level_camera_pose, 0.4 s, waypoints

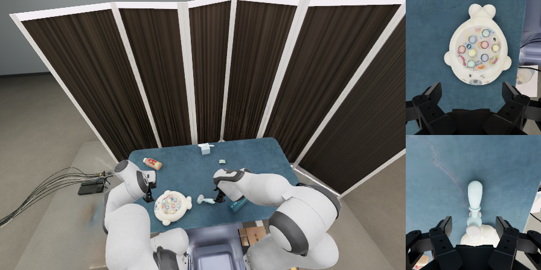R 57 1031 451, -51 86 3, -6 0 -100, 62. L -319 909 416, 17 98 8, 20 5 -98, 85. Camera 1149, -2 72 70, 100 2 0
R514758363449586503494500400062 L420727354517598508520505402085

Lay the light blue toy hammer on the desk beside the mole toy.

R517752362449586502494499400062
